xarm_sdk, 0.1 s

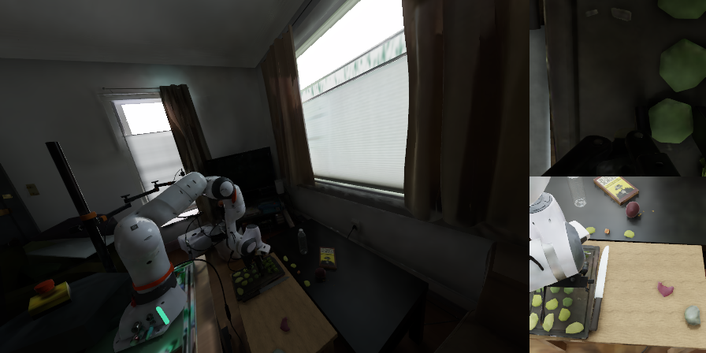R 438 189 57, -3 -2 -100, -1 100 -2, 30. Camera 255 -620 885, 37 90 -22, 89 -41 -18
arm.set_servo_cartesian([437.9, 189.1, 57.1, -178.9, -1.6, -179.5])
arm.set_gripper_position(295)

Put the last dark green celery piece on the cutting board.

arm.set_servo_cartesian([438.9, 193.1, 56.2, -179.9, -0.4, -180.5])
arm.set_gripper_position(0)
